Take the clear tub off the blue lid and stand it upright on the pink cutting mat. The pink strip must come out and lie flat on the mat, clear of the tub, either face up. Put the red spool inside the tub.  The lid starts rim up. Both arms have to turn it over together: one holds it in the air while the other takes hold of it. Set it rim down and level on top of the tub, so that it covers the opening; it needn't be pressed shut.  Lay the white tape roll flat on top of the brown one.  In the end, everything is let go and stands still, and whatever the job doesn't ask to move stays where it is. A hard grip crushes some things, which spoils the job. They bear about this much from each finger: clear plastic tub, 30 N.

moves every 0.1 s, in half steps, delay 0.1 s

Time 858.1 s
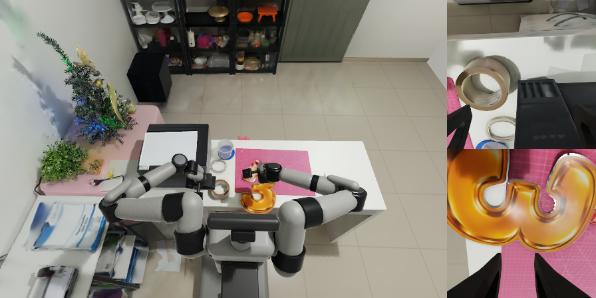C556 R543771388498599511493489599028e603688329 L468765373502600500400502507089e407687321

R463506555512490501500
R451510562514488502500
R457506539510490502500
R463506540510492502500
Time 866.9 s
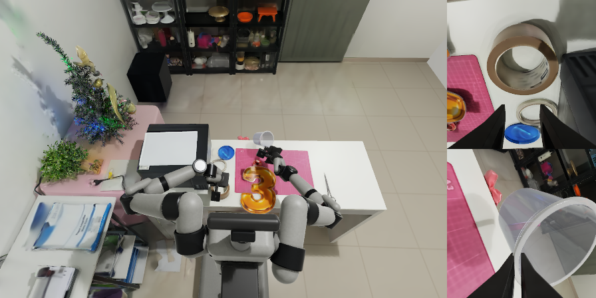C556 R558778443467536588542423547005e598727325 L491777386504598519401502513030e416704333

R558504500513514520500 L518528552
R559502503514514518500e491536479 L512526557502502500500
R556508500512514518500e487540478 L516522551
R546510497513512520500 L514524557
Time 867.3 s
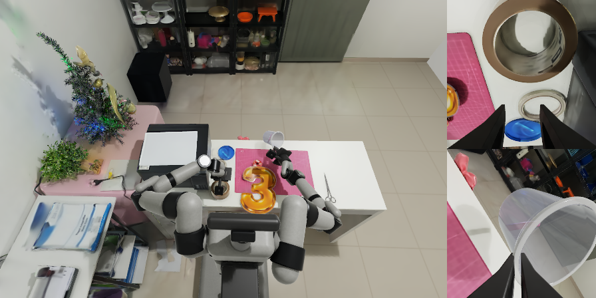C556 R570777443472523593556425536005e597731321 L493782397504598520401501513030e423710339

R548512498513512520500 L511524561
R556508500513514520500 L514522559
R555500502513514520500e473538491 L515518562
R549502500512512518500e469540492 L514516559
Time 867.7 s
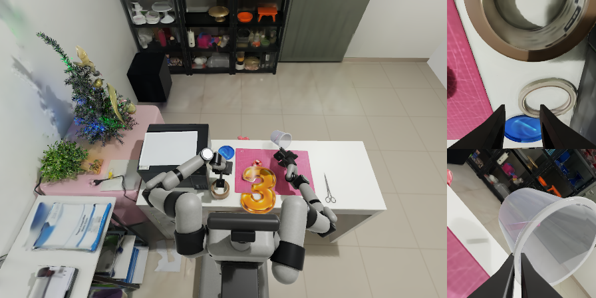C556 R581777443478510597568431523005e594737320 L493788410504598520401501512030e431715345

R526510496507506512500 L513508536
R516516496504504509500 L512506528
R520504501506506508500 L507508529
R528500503506508508500e477520500 L505508530
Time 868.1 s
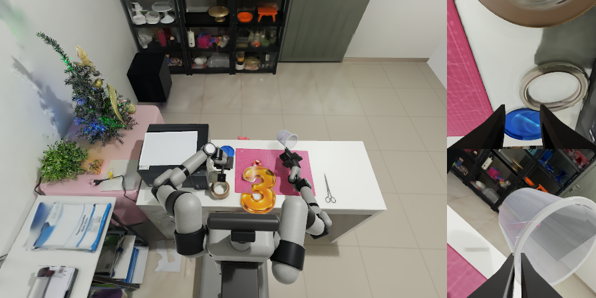C556 R586779442481505598574435518005e590741319 L495790416504598520401502513030e437716348

R520500501506506508500e475522500 L509504523
R511504499504504507500 L508502517
R505510497 L504502516
R509506498501502502500 L503502511
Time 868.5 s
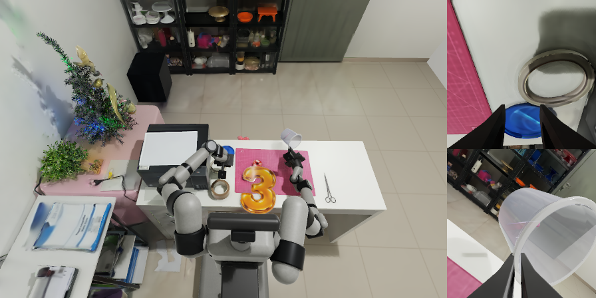C556 R590778443485501599577438512005e587744320 L496791421504598520401502513030e442717351

R512498501503502503500 L504500509
R510500501503502503500e481514501 L504500509
R509496504503502503500e481514501 L501500511
R506500501503502503500 L502500509
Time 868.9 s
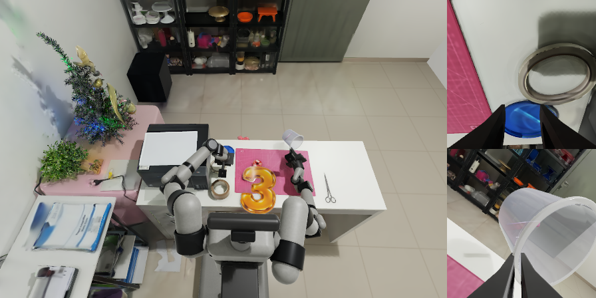C556 R593778443486499599579439510005e585745320 L496792423504598520401502513030e444717352

R499508498 L502500507
R500504500494500548500 L503498503
R500498500486500594500
R499500498484498610500
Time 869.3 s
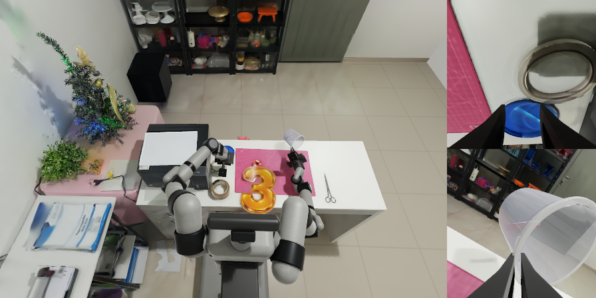C556 R594778443486498599591460512005e583747319 L496792425504598520401502513030e446717353

R497506495484496610500
R501506496484498610500
R497500497487498608500
R496500499486498610500
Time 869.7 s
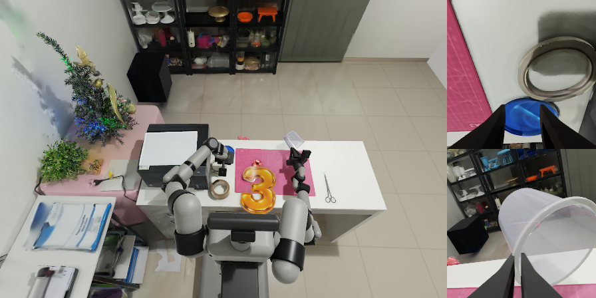C556 R594779443486498599591539513005e580751314 L496792425504598520401501513030e446717353

R498502500486498610500
R496498499487498608500
R496498501484498610500
R500502500490500563500
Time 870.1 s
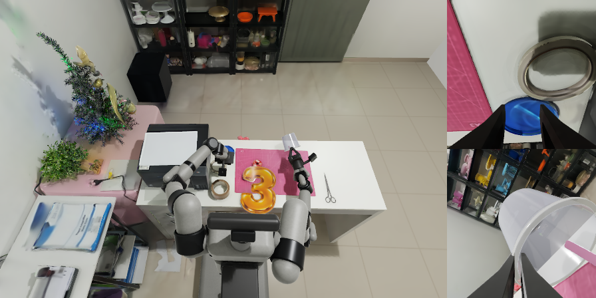C556 R593780442486497599534594508005e576753314 L496792425504598520401501513030e446717353

R501502502498500516500
hold
hold
hold
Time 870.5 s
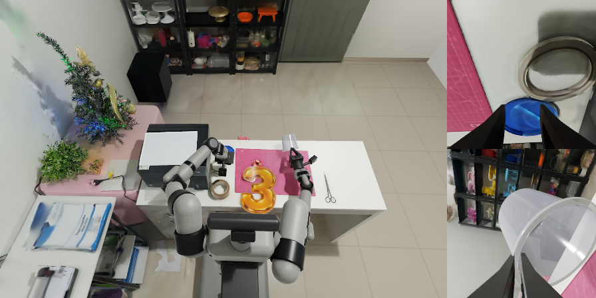C556 R593780442486497599516599505005e575753315 L496792425504598520401501514030e446717353

hold
hold
hold
hold
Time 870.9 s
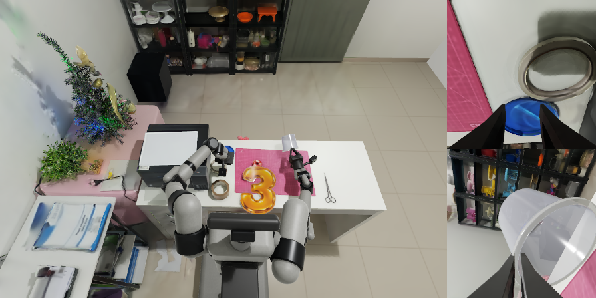C556 R594780442486497599517598505005e575753315 L496792425504598520401501514030e446717353

R500500500506502454500 L501526504
R500500500511504408500 L502552509
R496494499516500390500 L505560505
R503502495516502390500 L510554501
R501504494516502390500 L510540502
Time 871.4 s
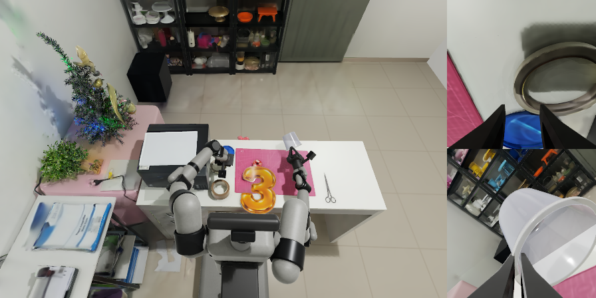C556 R593779443487497599572569512005e577753314 L496800427503598521401500514030e451719354

R501506496514502390500 L507532504
R504500499514504390500 L505522503
R508492502517504391500 L503516503
R505492503517504391500 L503508503
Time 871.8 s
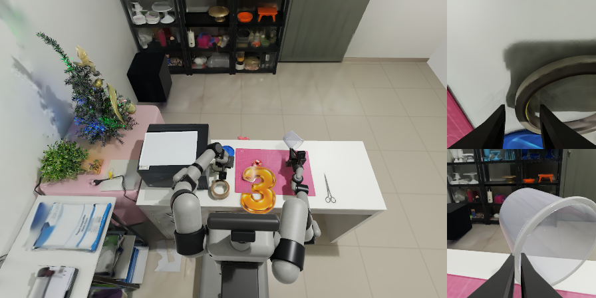C556 R592780442486498599599494514005e581750316 L496806427503598520401500515030e455720355

R504496501516504390500 L503504503
R506492501517504391500
R508490502517502391500
R505490489506490427500 L500502502502496500470
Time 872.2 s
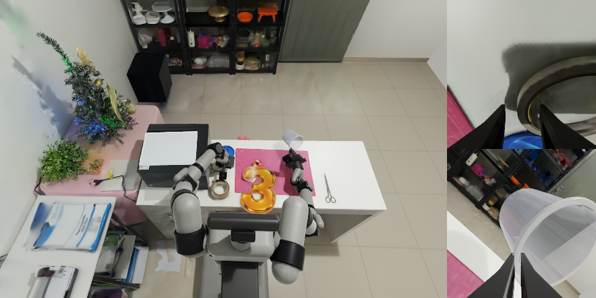C556 R592780442486499599563423508005e584745321 L497806427503598520401500515030e456720355

R505492472493480463500e530504456 L500502502502496500471
R509496463484478475500e533506444 L498502500500498500485
R506510454481478477500 L498502500500498500493
R499512454481476477500 L500476500500498500493
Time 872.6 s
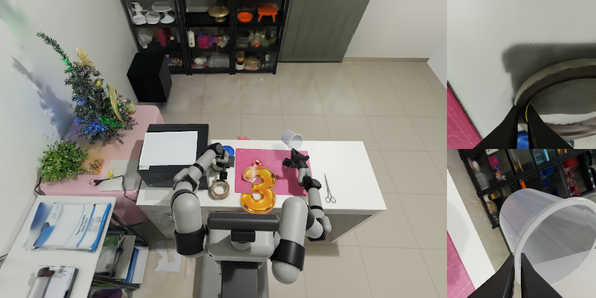C556 R593778438475509596535408518005e590743316 L497806428504598520401501514008e456720355

R502504459484476475500 L500448500500500500493
R502500461484476475500 L498432501
R500498461483476477500 L490428506
R501504457481476477500 L493438496
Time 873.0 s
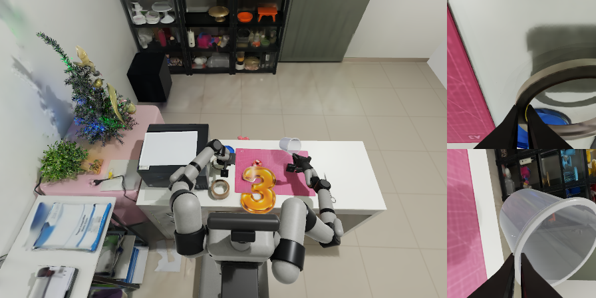C556 R593779431462526589514407533005e599738310 L499797427505598520401503513008e451719354

R500504459481474477500 L493448486
R498502458483474477500 L492470465
R500500461484476475500 L491486452
R499494463484476475500 L492498442
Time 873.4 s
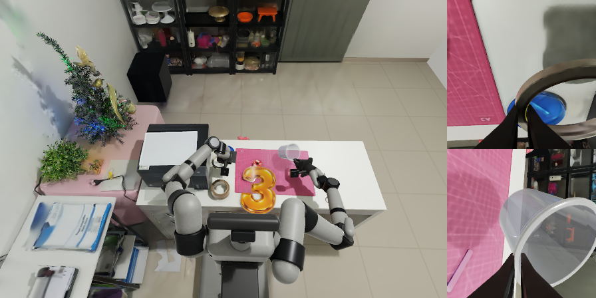C556 R593780423454544577491412546005e606730307 L500788423505598521401502514008e444716352

R500500461484474475500 L491508432
R499496463483474477500 L491508430
R501494463484476475500 L490506433
R501494465484476475500 L492506434
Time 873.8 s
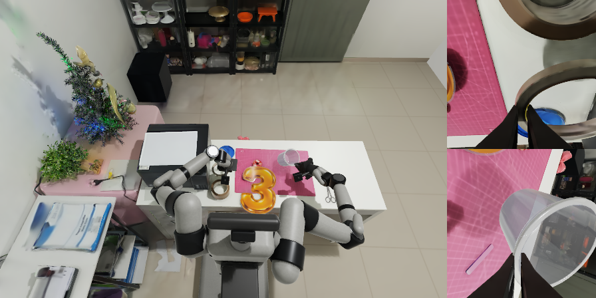C556 R593780414451563560466423553005e611720307 L500788408505598521401502514008e434717346

R501496463484474475500 L493506432
R501496463484474475500 L494506433
R501494463484474475500 L494506433
R501494465484476475500 L494504433
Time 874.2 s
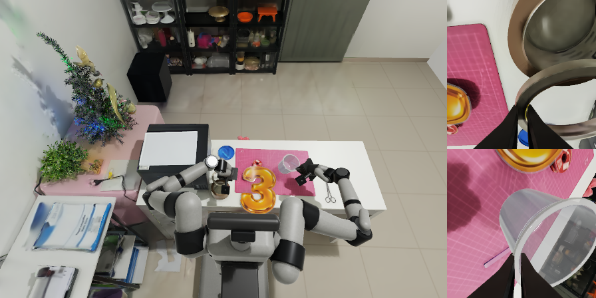C556 R593781407453576545447435555005e614714308 L500788397505598521401502514008e428717341

R501496465483476477500 L494504433
R501496463483474477500 L494516459
R501494465486474476500 L491526485
R501510480491486485500 L492526500
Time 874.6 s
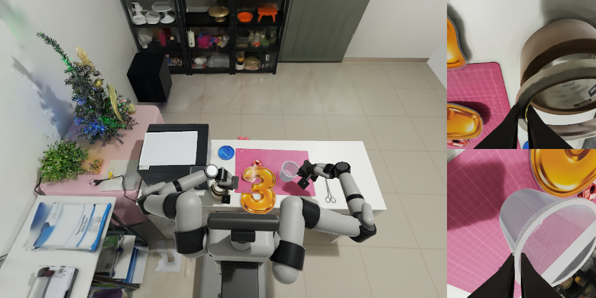C556 R594781399461588527428453551005e615709310 L501790387504598521401501515008e424718336

R497528495499496496500 L498522500
R497536497 L502514499
R493534496 L505508497
R496518501 L505502497
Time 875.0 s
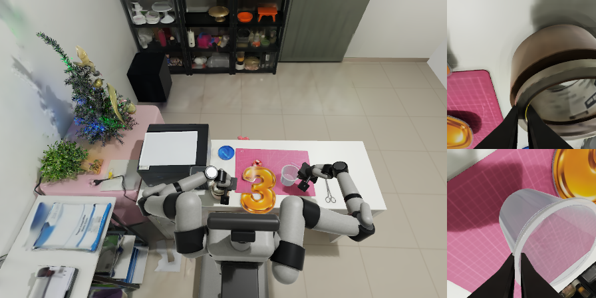C556 R594786397466591523423459548005e614710311 L499793387503598521401500513008e424719336

R496510501 L505502497
R494504500 L505502497
R496502499 L503502497
R496502499499500504519 L500502498500500500520
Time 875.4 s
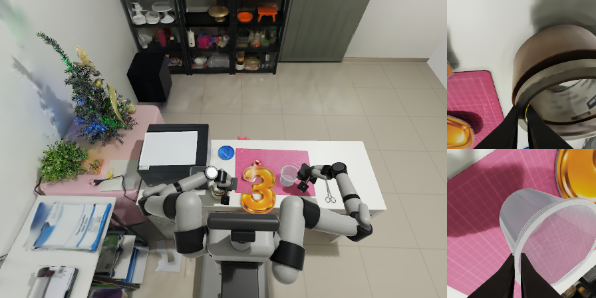C556 R594787398466591523423458548005e613712311 L499794387504598521401501514008e425719336

R497502497500500502519 L500502498500500500520
R496502499500498502512 L500500498500500500515
R494500500
hold
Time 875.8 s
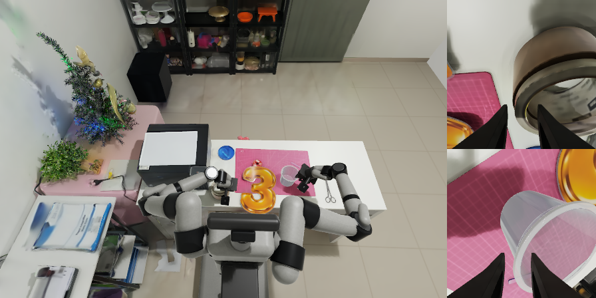C556 R594788397465591522423458548023e613712311 L499794387503598520401501514026e425719336

hold
hold
R512470493 L500464502
R522440485 L501430502502502499500
R497448503501510502540 L502418515512506493500
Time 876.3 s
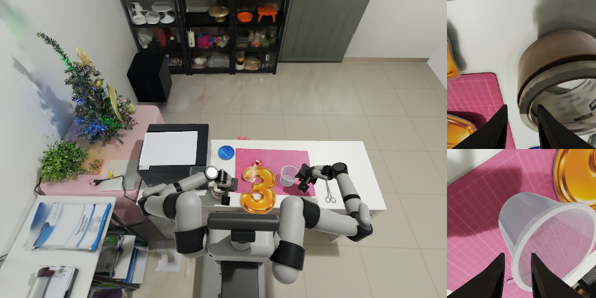C556 R595783396463590522424457548023e614710310 L502788385506598519401503515026e423718335

R462474527503522505540 L495432528519510488500
R445494523500520508540 L495456521516510487500
R446500517498518508523e500492502 L496456517516510487500
R449496528498524508512 L502448517520514487500
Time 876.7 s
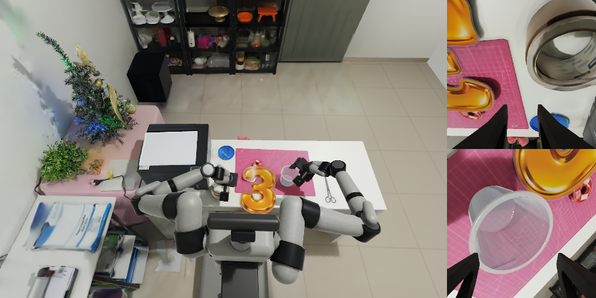C556 R587779402463588530434452558077e616705309 L502778389517594529403511521026e419712334

R448488526500518506500 L500454515518512488500
R450482533502518507500 L498458514516512487500
R442488533500522508500 L500454515518514486500
R442494524499518510500 L499460512515512489500
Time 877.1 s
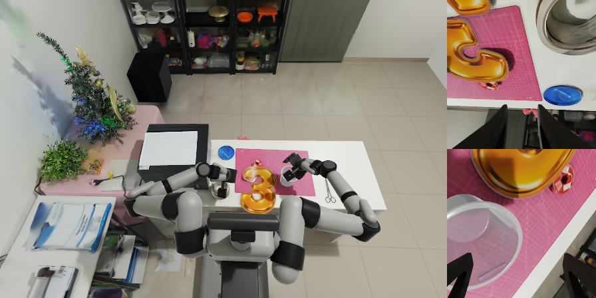C556 R579776408464586536445449566079e615705310 L504769392528588539406517530026e415708331

R440490526499518510500 L497482503495474480500
R440490532500524508500 L494498499477438469500e485494478
R440488526502518509500 L493506496476440473500e488494482
R465494510483546525500 L491506496472432470500
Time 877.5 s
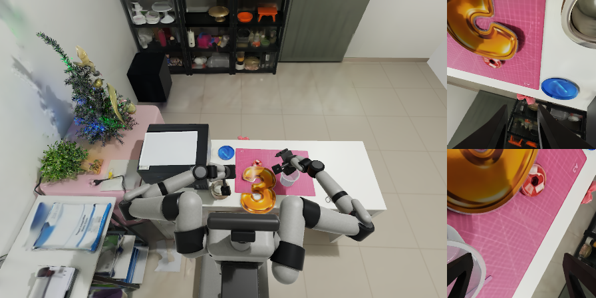C556 R566773415464583544460444573079e613710311 L504765393534584542407537502026e413708327

R492502500465578541500 L494502499467414459500
R496506491459588547500e498504501 L496506491462408453500
R496508491459588547500e492514508 L494508492460406455500e511540490
R493502496461588548500 L500504492460406453500e522548502
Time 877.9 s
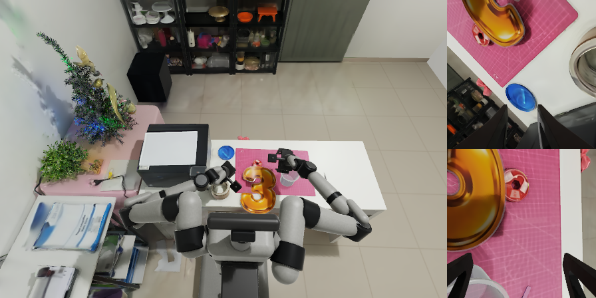C556 R566774415466584543519462590079e612713312 L503765394532584544436554444026e413713324

R489492503463586548500 L510496494465410452500
R472512512476562529500 L515490500468408448500
R452536517485538511500 L514496495466408448500
R443544521486532505500 L510492501480448472500
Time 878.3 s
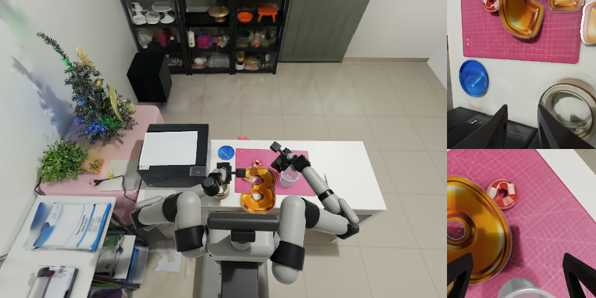C556 R565775417468584543570490571079e606723316 L503767392532585543509542410026e419724325

R451532531491532502500 L508484510500488494500
R450526533493530502500 L506488508
R448534526489530503500 L503494503
R463524515493518502500 L503496503
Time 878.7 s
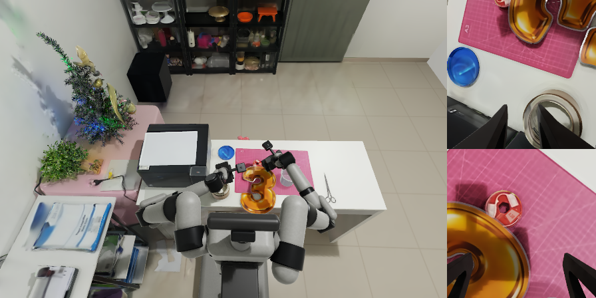C556 R556785422479588542586497550079e591735325 L504766392532584543525537410026e422726328

R465516516495516503500 L503494505
R475520516494520499500 L501496504
R467524514493518502500 L501496502
R475512508497510503500e472506513
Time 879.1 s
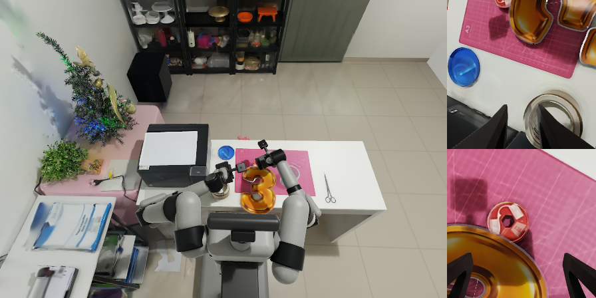C556 R551788425483590541591498541079e581740329 L504765392532584544525537411026e422726328

R488512507496510501500 Le496486507
R490516506496510501500 Le494484509
R483510510498510501500
R486508507498508501500 L496504499
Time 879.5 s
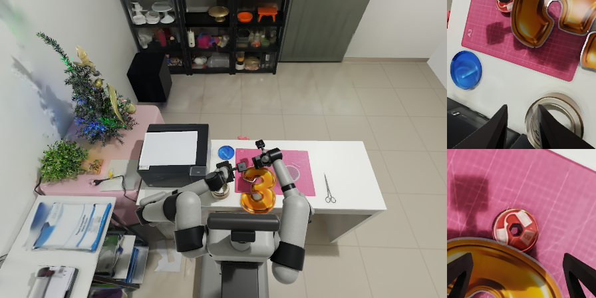C556 R548790427485590540594500535079e575742332 L505764393533584544525538411026e422725329

R491512502496508499500 L497506497
R493510502496506499500 L499504498
R491512502498506501500
R495510503498506501500 Le494480509
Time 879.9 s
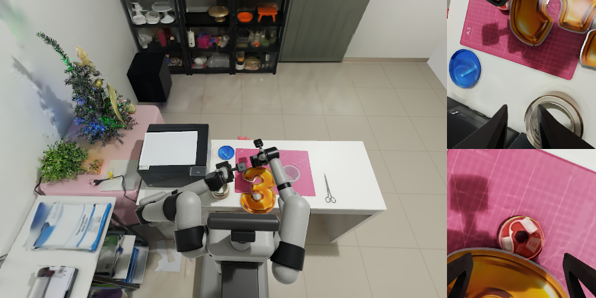C556 R545792428487591539595500530079e570743334 L504765392532584544525537410026e421724329

R495508503498506501500 Le493476511
R496508499 L497496505
R499504498
R503506497
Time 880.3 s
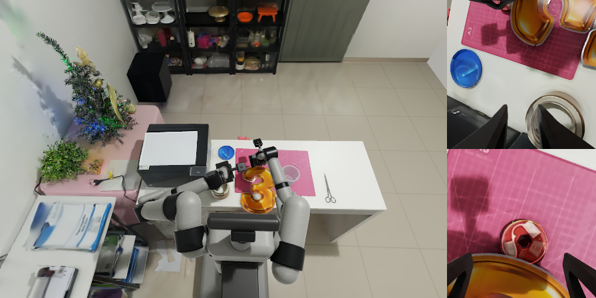C556 R545792429488591539596501528079e568744334 L504765393532584545524538411026e421722330

R502506499 L503502497
R502504499
R502504499
hold
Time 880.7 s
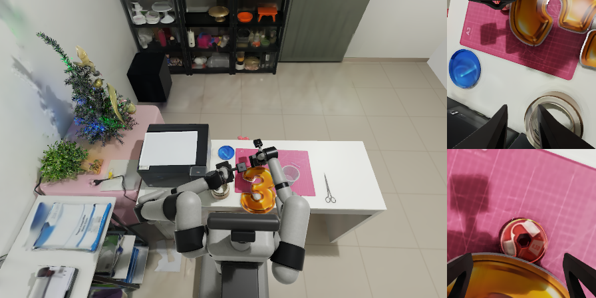C556 R545793428488591539596501528079e568744334 L505765393532584544525537411026e421722330

hold
hold
R501510504492510498500
R502520507486520497500
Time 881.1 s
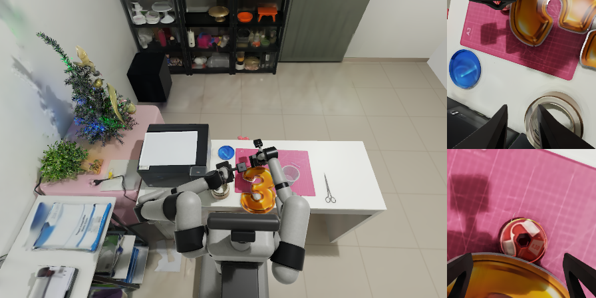C556 R546794428490592537597501525079e566743335 L505765393532584544525537411026e421721330

R495520511484524498500
R490512516486522498500
R494510517486522498500 Le494482507
R494512515486522498500 Le494478509
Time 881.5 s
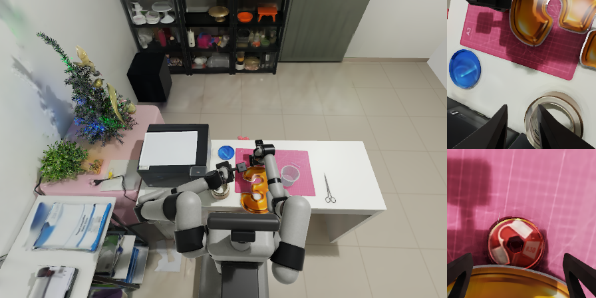C556 R547799429497596528600501509079e557742340 L505765392532584544525537410026e421721330

R493522513494512500500e457478524 L497496503
R489532512e472490512
R490530506
R496524499
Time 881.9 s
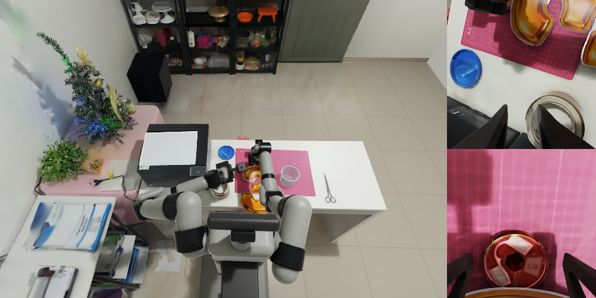C556 R546804431499597524600500502079e549738345 L504765393532584544524538411026e420719331

R499506504 Le496480507
Le496480507
L497498505
hold
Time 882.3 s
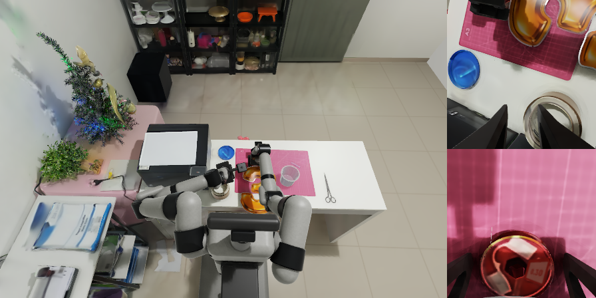C556 R546807431499597523600500502079e549738345 L505765393532584544524538411026e420717332

R501500502500500500460 L500504498
R501500502500500500460
R498500501500500500460
R498500500500500500460
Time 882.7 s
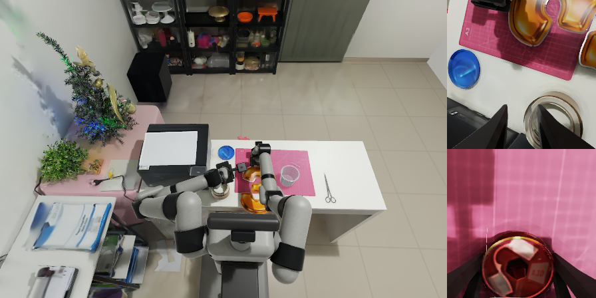C556 R547807431500597523600500501058e549738345 L505765393532584544524537410026e420717332

R496500499500500500460
R500498500500500500460
hold
hold
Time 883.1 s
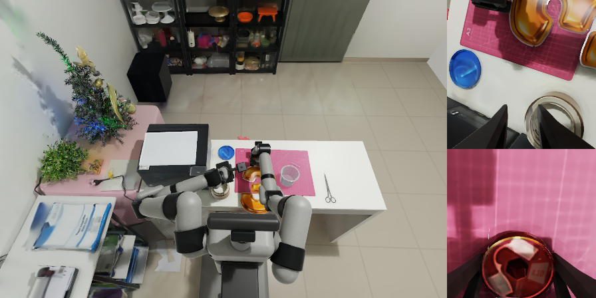C556 R546807431500597523600500501058e549737346 L505765393532584544525537411026e420717332

R500498515
R501498527
R497498526
R497496518
R498466510515490500490 Le496476507
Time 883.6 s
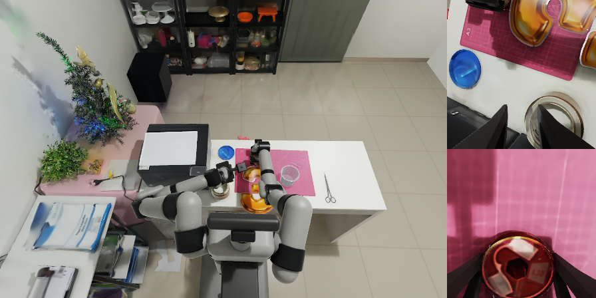C556 R546807435500597523600500501058e549734348 L505765393532584544524537411026e420716332

R499438506527482501490 Le496472509
R503462495518486501490 L497494505
R514488479515488500490 L500496502
R507478481523482500490
